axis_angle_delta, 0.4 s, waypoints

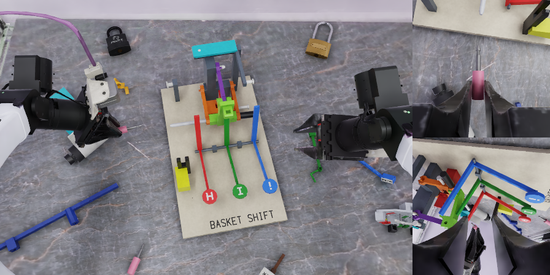R 333 -174 154, 30 33 -90, -95 1 -31, 29. L 376 200 120, 24 -77 -59, -95 -32 3, 13. Camera 5 6 868, 42 1 -91, 0 -100 -1

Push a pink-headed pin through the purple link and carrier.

right position: 0.1 1.9 0.5; rotation: 0.54 0.65 0.54 13.5; gripper: 0.4
left position: 1.8 -5.0 2.1; rotation: -0.57 0.74 -0.35 7.6; gripper: 0.0
